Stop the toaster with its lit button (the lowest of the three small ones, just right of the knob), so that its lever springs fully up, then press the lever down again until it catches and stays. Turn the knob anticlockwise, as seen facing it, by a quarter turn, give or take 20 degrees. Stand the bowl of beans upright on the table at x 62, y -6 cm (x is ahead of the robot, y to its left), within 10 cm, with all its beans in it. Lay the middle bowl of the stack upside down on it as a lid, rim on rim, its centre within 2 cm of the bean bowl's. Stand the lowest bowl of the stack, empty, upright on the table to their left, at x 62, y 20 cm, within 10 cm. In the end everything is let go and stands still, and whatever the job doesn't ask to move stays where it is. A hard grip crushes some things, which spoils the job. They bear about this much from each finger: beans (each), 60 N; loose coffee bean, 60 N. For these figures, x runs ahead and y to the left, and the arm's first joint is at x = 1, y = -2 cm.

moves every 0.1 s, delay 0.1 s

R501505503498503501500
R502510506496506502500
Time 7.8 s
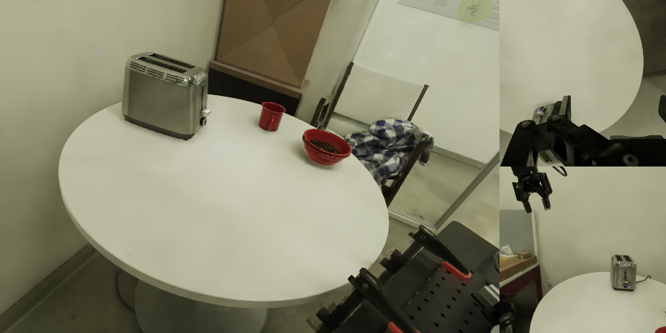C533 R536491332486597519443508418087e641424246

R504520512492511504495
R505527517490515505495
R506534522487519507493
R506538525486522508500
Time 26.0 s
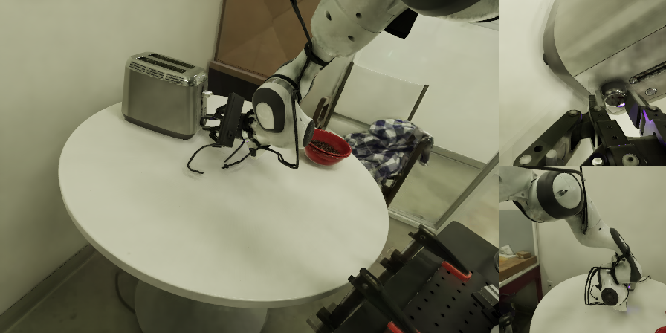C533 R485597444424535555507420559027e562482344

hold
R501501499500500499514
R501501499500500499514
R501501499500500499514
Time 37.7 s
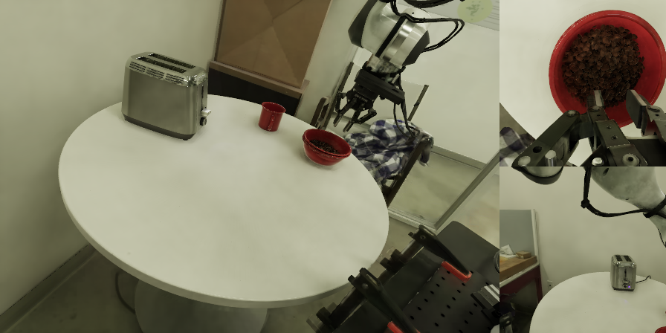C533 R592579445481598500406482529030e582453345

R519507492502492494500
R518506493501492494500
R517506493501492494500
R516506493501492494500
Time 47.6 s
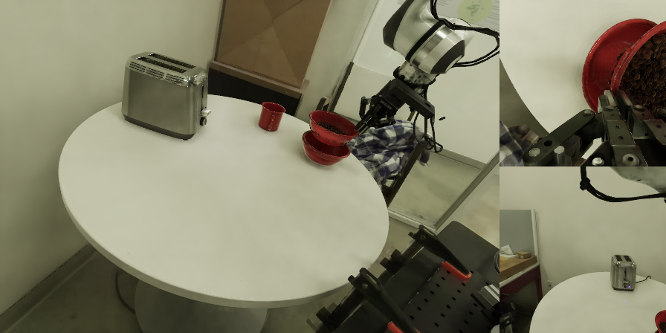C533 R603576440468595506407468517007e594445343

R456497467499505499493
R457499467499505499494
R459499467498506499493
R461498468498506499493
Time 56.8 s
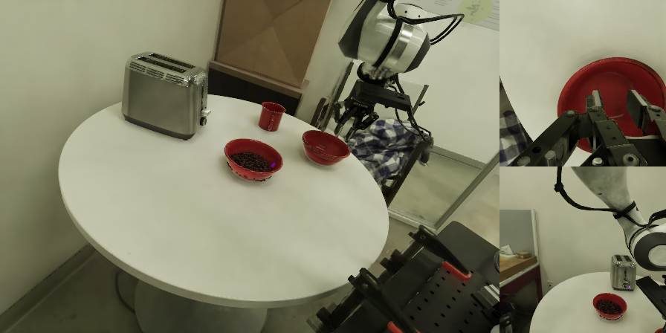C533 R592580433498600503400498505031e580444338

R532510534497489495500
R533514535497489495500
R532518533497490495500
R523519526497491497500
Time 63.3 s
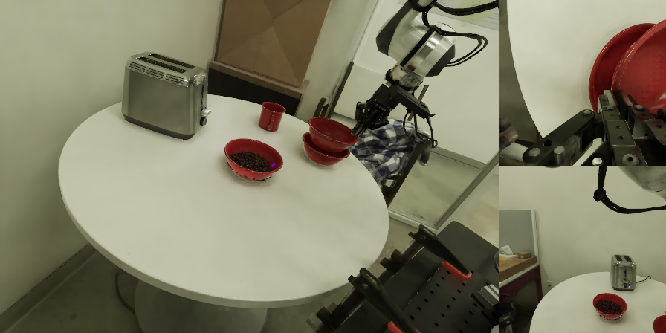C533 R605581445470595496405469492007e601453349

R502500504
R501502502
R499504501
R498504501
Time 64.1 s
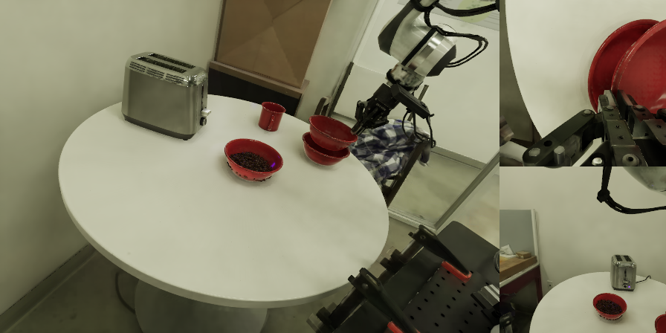C533 R605581445468595496406468491007e602453350

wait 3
R499490496500499500493
R497481492500498499493
R491480478500494499493
R486481463500491499493
R488486461499491499493
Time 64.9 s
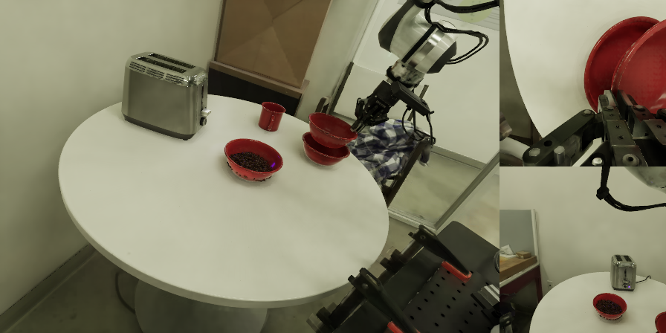C533 R603578445468595497406468488007e601451349

R488490453499490499493
R489493449500489498493
R487495443500487497493
R490495453500490497493
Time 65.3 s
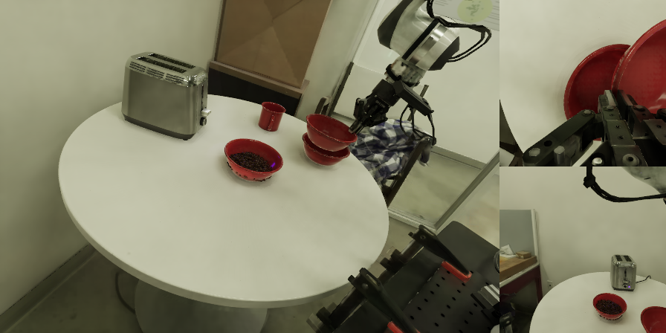C533 R599578436468594493408467481007e599446345

R488494452501489498493
R487493450501488498493
R486494445501487498493
R489493454501490498493
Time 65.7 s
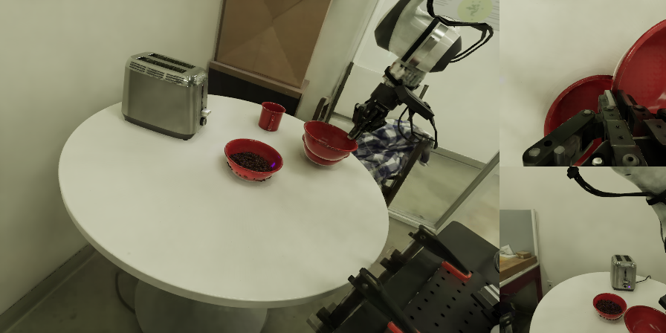C533 R594578425470595490410468472007e597441341

R487493452501489498493
R486493450502488498493
R484493445502487498493
R487493455502489499493
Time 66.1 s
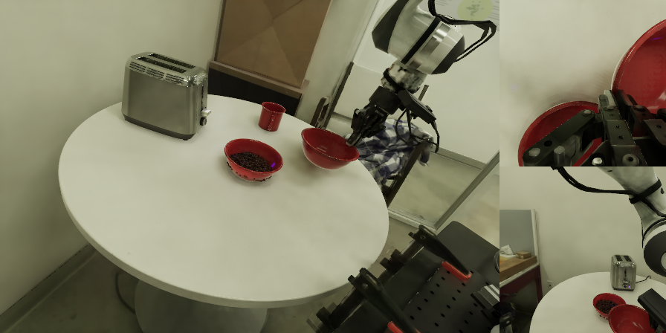C533 R590578415471595487412469464007e595436336

R487492453501489499493
R487493452501488499493
R485494447502486498493
R488494456502489498493
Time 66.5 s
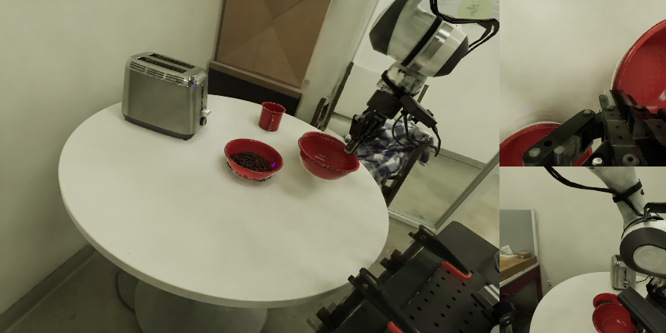C533 R585579404473595484416468455007e594431331

R488499456502489498493
R488504455502488499493
R490505459502489499493
R492514463502490499493
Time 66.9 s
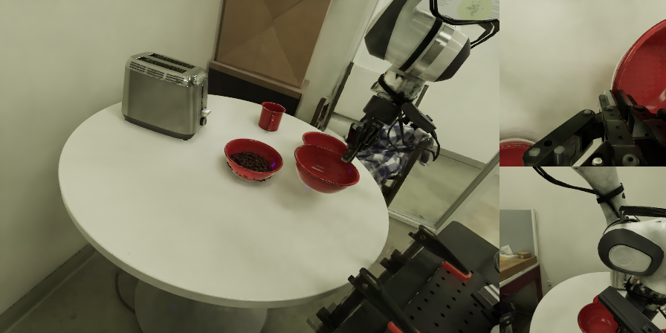C533 R581580393475595482421469447007e593429328

R493519470502492499493
R495521475502494499493
R497523482502496499493
R499523488501497499493
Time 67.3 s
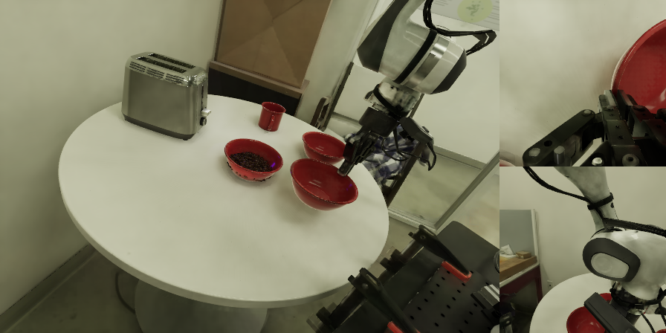C533 R578586385477595481424470442007e592429328

R501521492501497500493e502510512
R501516495e504508510
R501513498
R501511500
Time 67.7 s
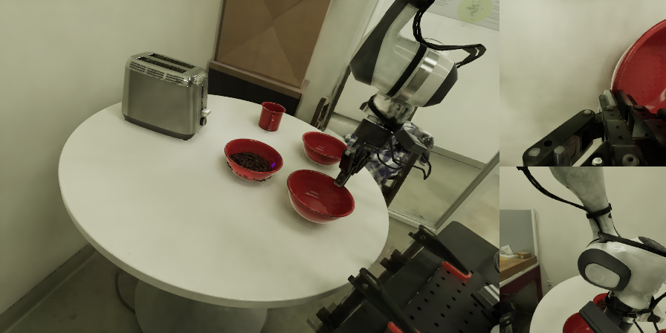C533 R578592382478595480425470441007e591432331

R501510501
R500509501
R500509501
R500509501
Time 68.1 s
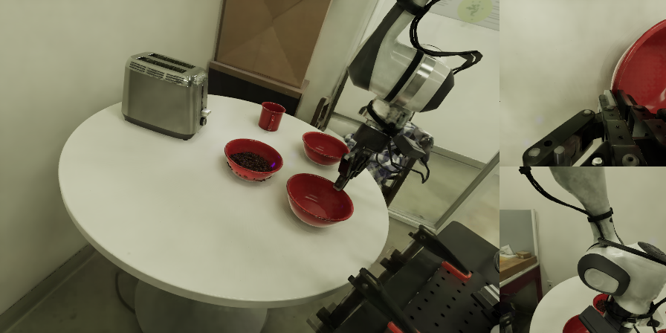C533 R578594382478595480425470441007e591433333

R500507501
R500505501
R500503501
R499502501
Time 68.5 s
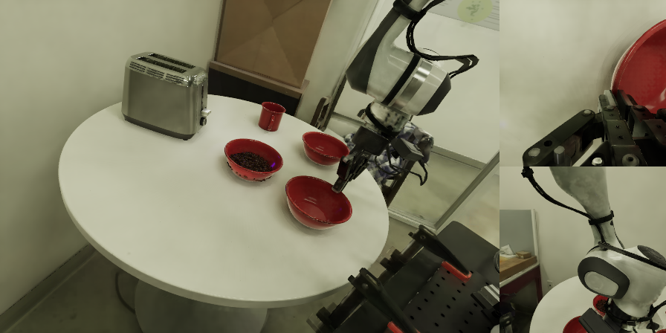C533 R578596383478595480425470441007e591434334

hold
hold
hold
hold
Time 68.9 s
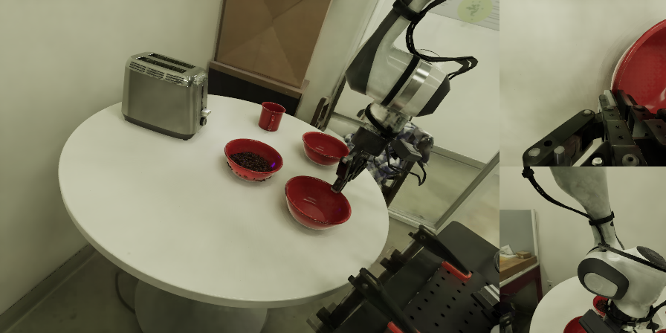C533 R578596383477596481426470440007e592435334

hold
R500500499500500499523
R501500499500500499523
R501500499500500499521
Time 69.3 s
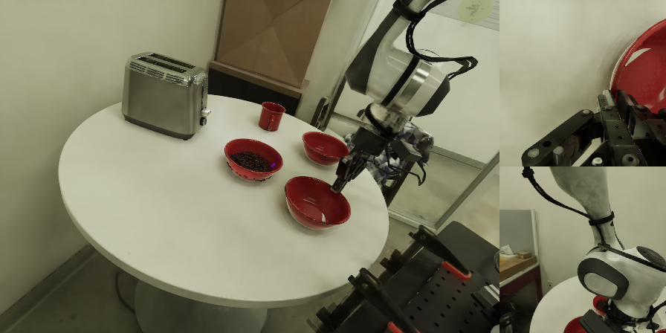C533 R578596383477596481426470440014e592435334

R501500499500500499512
hold
hold
hold
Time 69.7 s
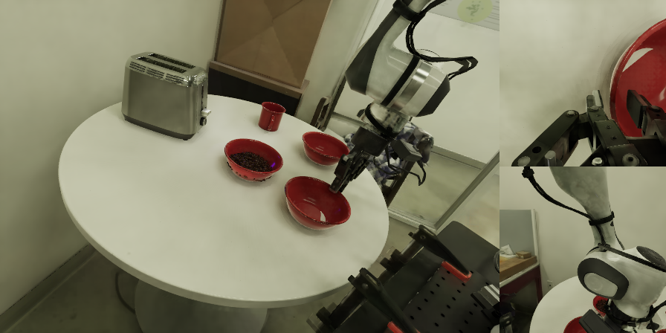C533 R578596383477596481426471439031e592435334

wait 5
R505486502
R508472505
R512462513500503500500
R513456518499505502500
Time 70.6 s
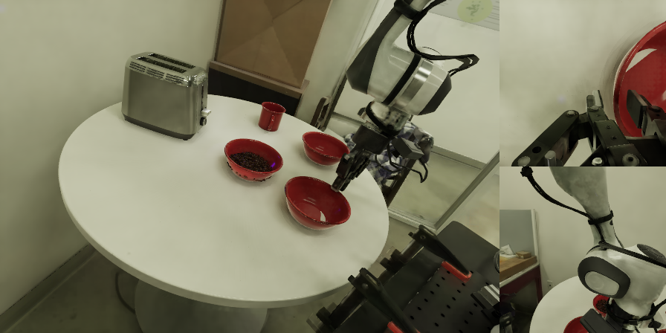C533 R580594385479596482426473439031e592434333

R516463526499509503500
R519473533498512503500
R517484533498512503500
R517492537497513503500
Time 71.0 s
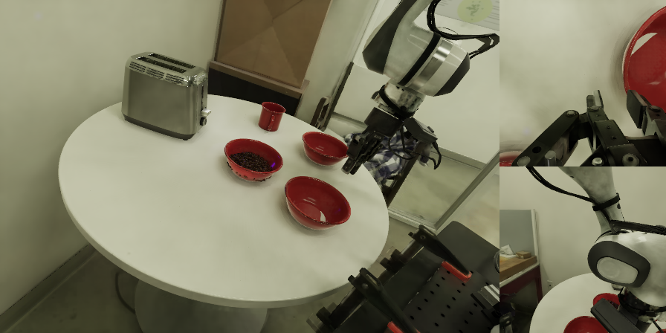C533 R585585392477596485421473445031e594430330

R518497541497514502500
R520501546497515502500
R515503537497511502500
R515504538498512503500
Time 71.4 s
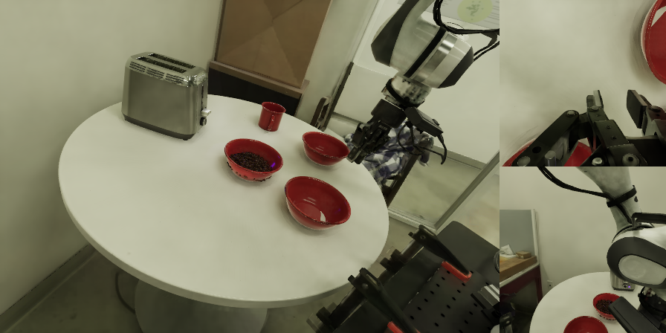C533 R590582403475596488414473457031e596431332

R515504540498513503500
R517503546498515504500
R513503537498511504500
R514503539498512504500
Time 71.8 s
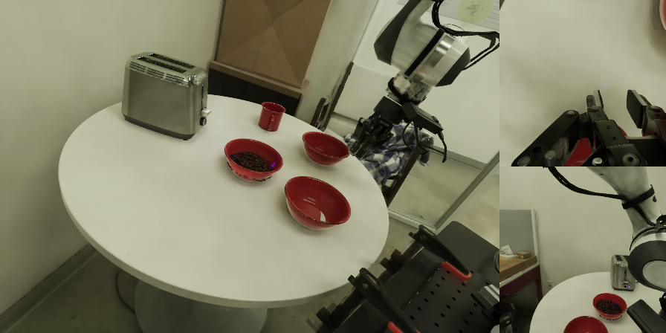C533 R596583413474596491409473467031e597435336

R515503541498513504500
R517503547498515504500
R513503538498511504500
R514504539498512504500
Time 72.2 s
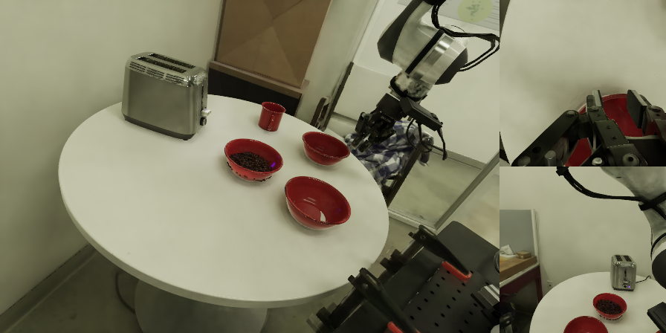C533 R601583423473596495406472479031e599440340

R515504542498513504500
R516503544498514504500
R515507545498514504500
R514511543498513504500
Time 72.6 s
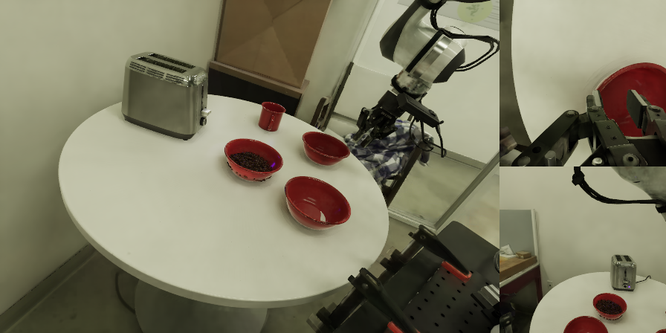C533 R606583434472596498404472492031e600446345

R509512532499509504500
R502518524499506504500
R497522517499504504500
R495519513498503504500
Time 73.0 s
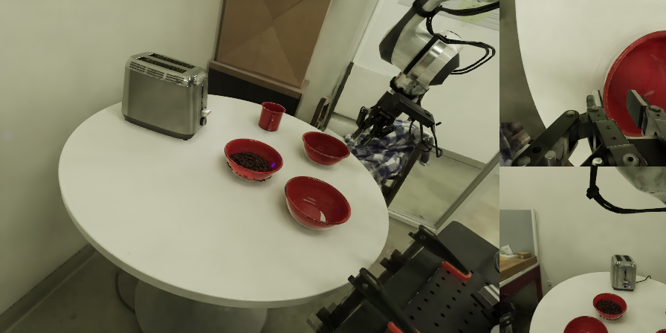C533 R608586441472596500404472499031e601451348

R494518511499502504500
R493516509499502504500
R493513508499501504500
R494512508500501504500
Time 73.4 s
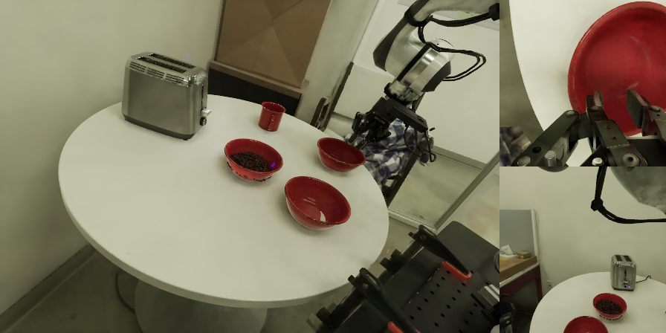C533 R608591442472596500404472500031e601455351

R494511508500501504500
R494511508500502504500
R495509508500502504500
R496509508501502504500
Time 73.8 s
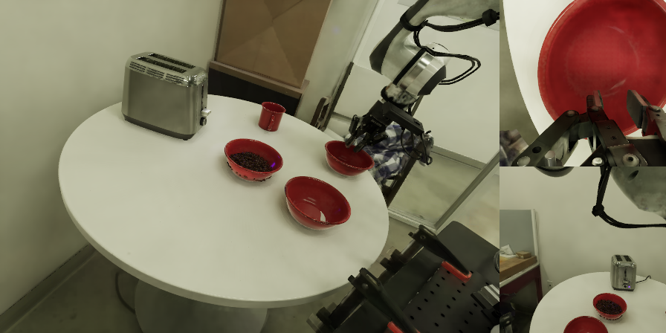C533 R606594442471596499404471501031e601457352

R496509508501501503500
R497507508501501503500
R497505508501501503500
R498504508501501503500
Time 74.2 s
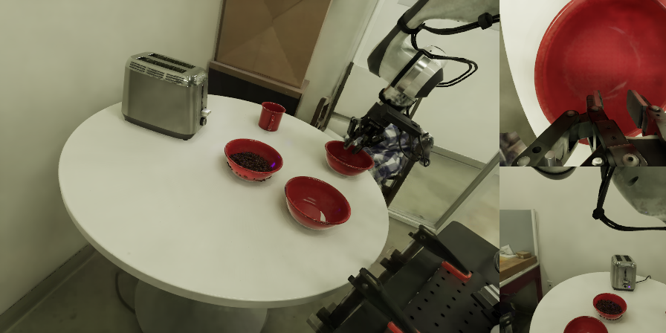C533 R606595442471596499404471501031e600458352

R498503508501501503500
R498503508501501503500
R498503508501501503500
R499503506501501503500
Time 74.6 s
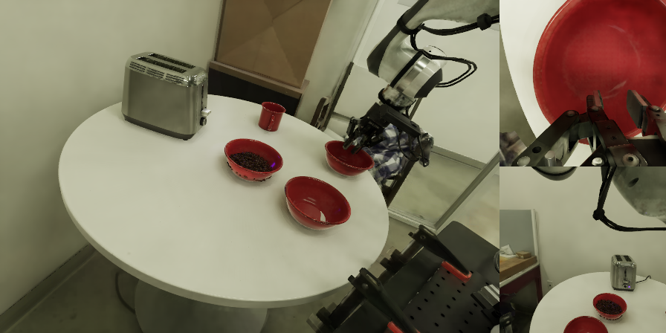C533 R605595442471596499404471501031e601459352

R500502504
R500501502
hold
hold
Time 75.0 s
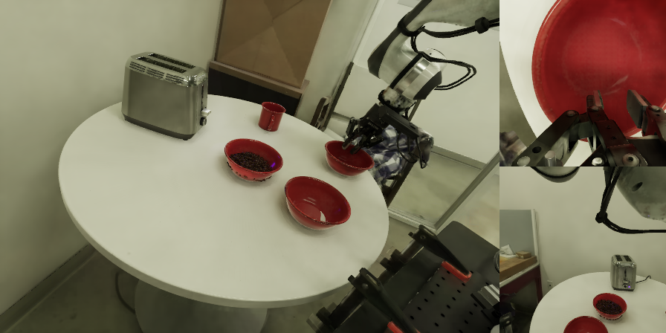C533 R606596444469595500405469502031e602460353

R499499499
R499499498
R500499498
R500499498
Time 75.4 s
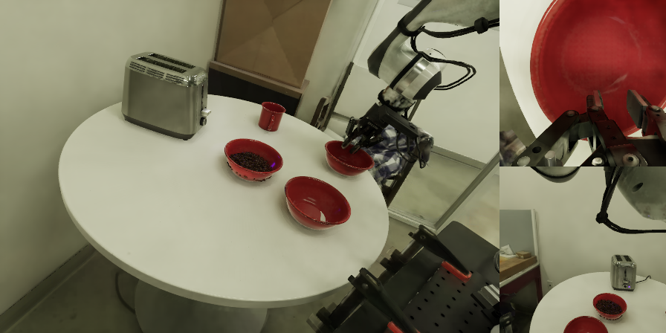C533 R605596444469595501405469501031e602460353

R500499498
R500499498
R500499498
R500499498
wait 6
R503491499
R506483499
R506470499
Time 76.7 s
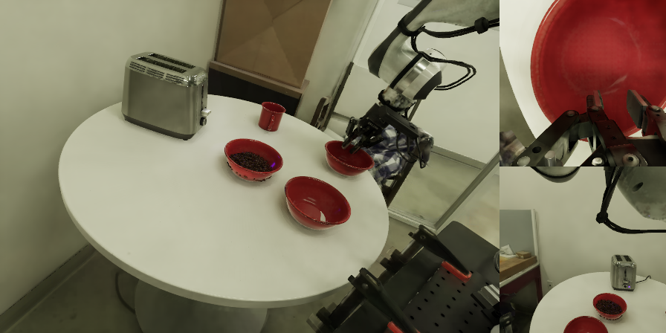C533 R606596444468595500405468501031e602460353

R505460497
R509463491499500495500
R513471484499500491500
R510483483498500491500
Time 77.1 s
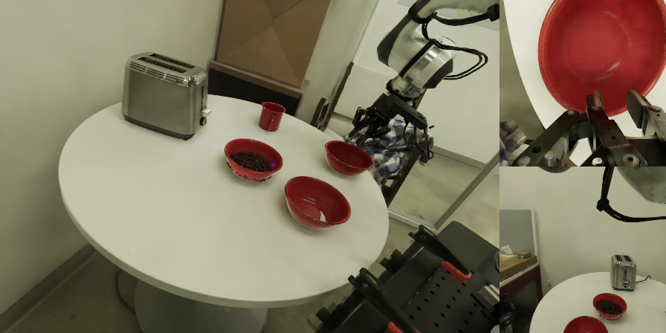C533 R608587445468595501405468501031e602455351

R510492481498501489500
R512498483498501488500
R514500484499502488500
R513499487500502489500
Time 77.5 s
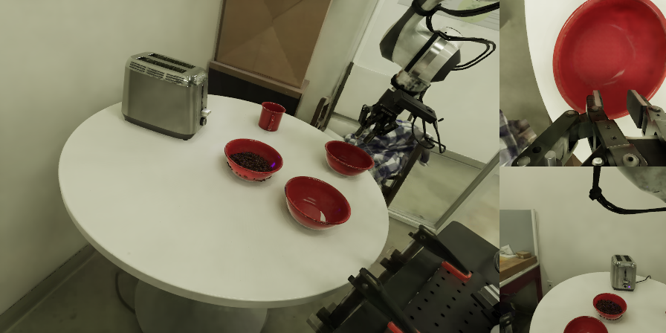C533 R611584442475597499403475500031e600451348

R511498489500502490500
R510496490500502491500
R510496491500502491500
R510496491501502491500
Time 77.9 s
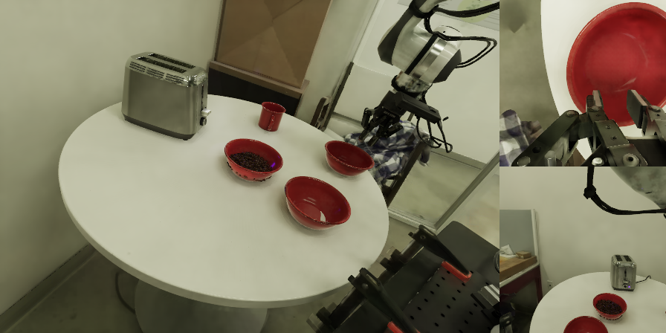C533 R614584439482598499402482500031e598450347

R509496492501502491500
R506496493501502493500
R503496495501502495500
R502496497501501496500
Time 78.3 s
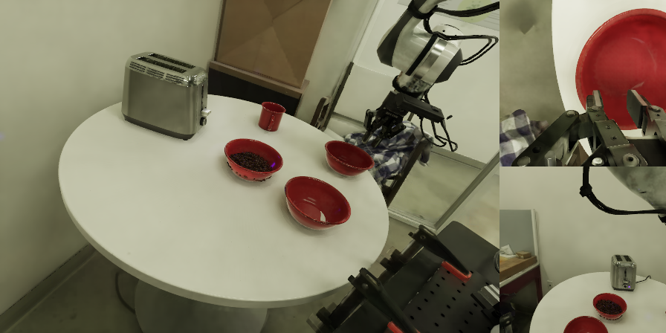C533 R616584438486599499401486500031e596449347

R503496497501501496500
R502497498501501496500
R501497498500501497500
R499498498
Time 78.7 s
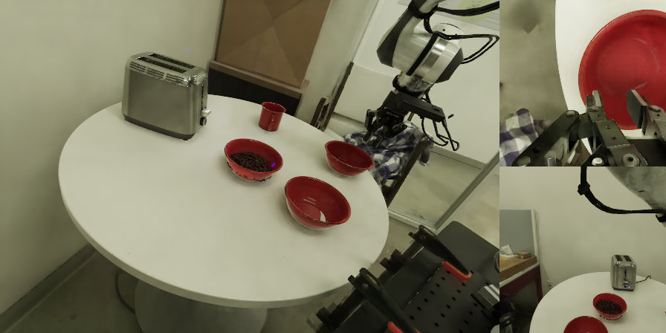C533 R617583437488599499401488501031e596448346

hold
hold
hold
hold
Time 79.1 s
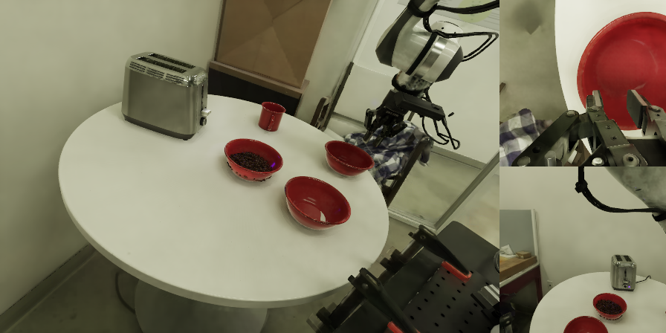C533 R617583437490599499401490501031e595447345

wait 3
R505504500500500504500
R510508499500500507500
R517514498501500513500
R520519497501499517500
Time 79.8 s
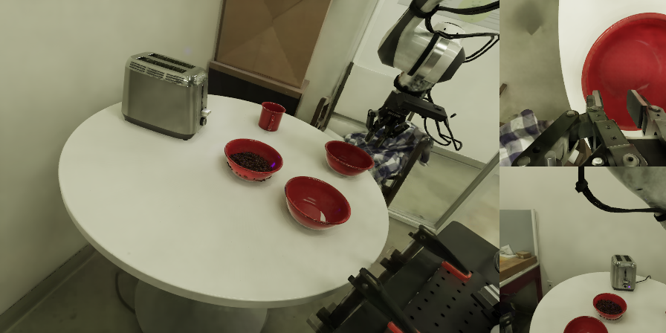C533 R619584436487599500401487502031e598448346

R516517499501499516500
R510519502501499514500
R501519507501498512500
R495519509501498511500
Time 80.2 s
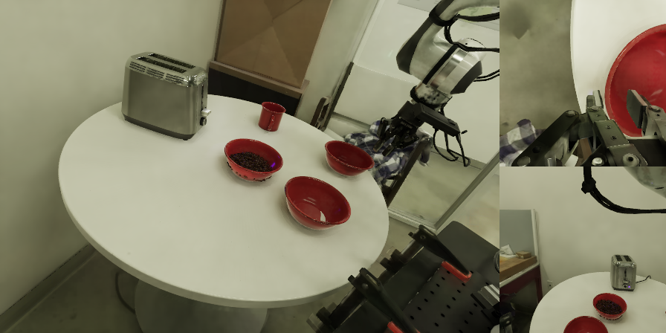C533 R626587433477597499403477504031e605449348

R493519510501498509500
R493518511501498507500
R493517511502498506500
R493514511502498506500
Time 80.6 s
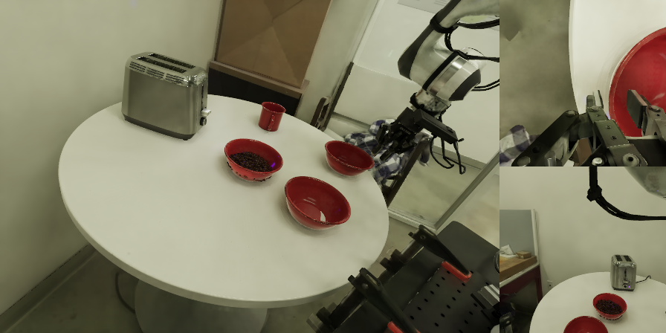C533 R625591433473596499404473503031e607451349

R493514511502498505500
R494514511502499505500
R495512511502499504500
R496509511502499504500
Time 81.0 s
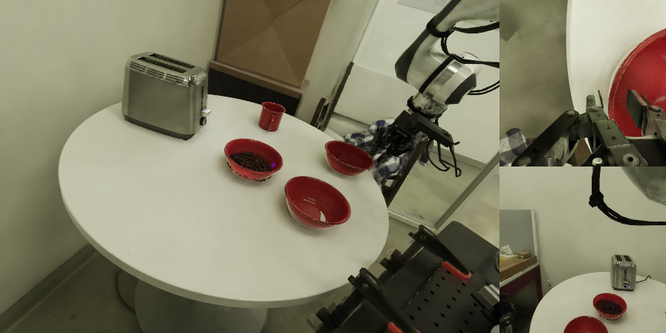C533 R624594433472596499404472503031e608453350

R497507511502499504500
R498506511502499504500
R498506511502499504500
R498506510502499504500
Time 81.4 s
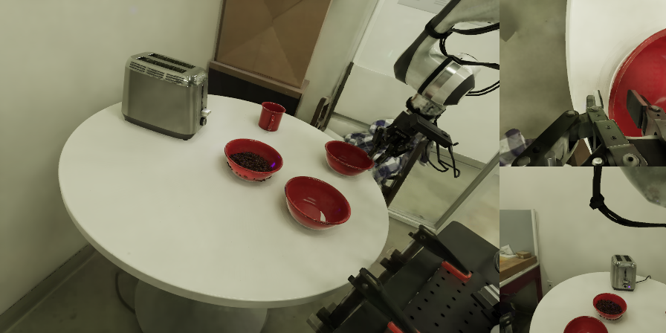C533 R624594433472596499404472503031e608454351

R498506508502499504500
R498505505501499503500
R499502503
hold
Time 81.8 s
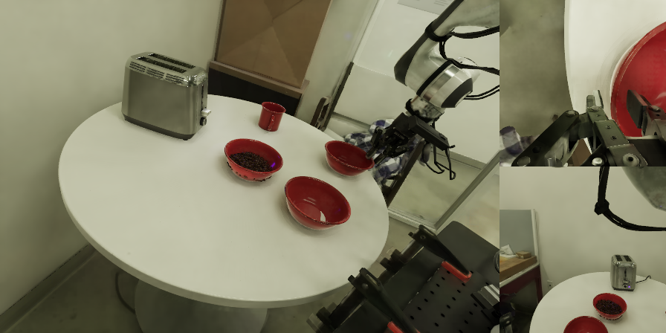C533 R624596435469595500405469502031e609456352

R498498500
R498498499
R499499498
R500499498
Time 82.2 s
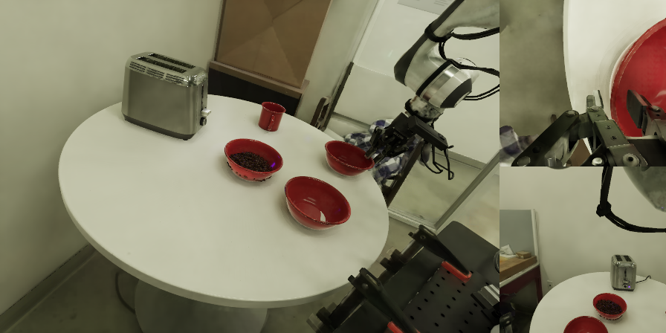C533 R623596436468595500405468501031e609457352

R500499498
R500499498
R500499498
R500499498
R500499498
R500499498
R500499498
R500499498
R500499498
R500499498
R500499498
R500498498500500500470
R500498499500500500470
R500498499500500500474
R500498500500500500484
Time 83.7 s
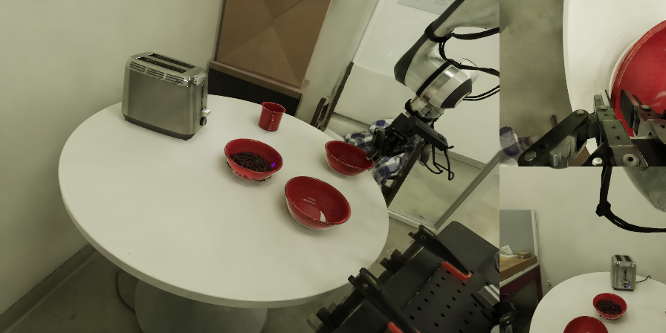C533 R623596435468595500405468501012e609456352

R500498500500500499493
R500498500500500499493
R500490500500500499493
R501483500
R501472500
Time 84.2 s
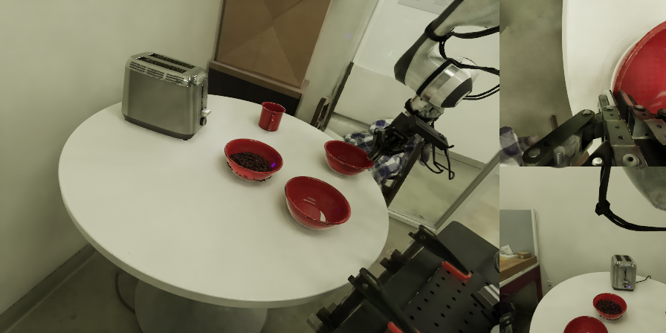C533 R623595435468595500405468501008e609455351

R501464499
R501463498
R501465496
R500477495
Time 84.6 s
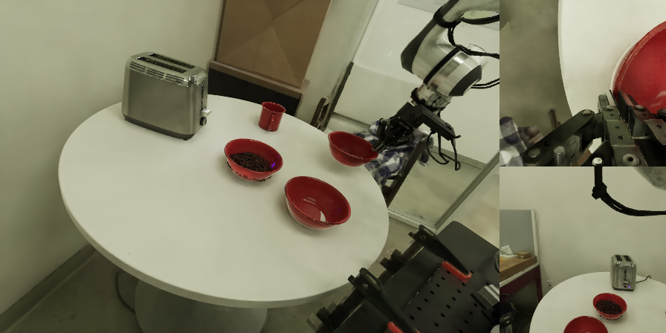C533 R623586436468595502405468500008e608451349

R500488495
R501496495
R501500496
R502501497
